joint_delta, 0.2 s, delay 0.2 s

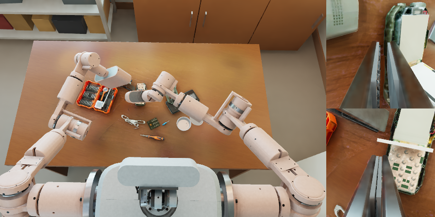R joints -34 111 31 -50 28 70 51, 498 120 73, 38 31 -87, 20 -95 -25, 0. L joints -133 -95 112 -53 -45 83 -18, 561 152 29, -1 -58 -82, -3 -82 58, 5. Camera -28 -7 1246, 37 0 -93, 1 -100 1

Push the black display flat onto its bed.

L497495500518499486507499
